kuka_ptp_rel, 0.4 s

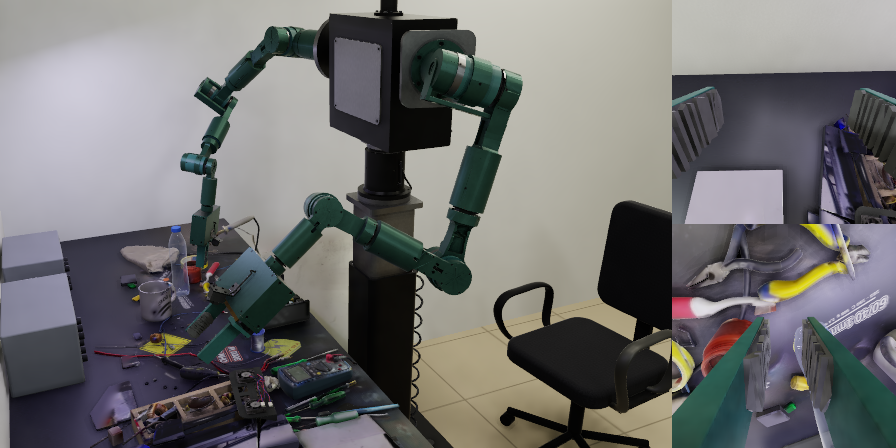R joints -82 35 40 -95 38 54 -94, 353 -465 88, 17 1 -99, 50 86 10, 20. L joints 72 83 -88 -103 6 73 -16, 566 452 343, 76 -1 -65, -2 -100 -1, 80. Torso joints 161. Base. Camera 773 1423 900, -39 -85 -34, -91 42 0

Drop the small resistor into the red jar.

R: PTP_REL {A1 11.65, A2 11.85, A3 -8.95, A4 12.04, A5 4.85, A6 3.66, A7 21.44}
R: GRIP(19.1)
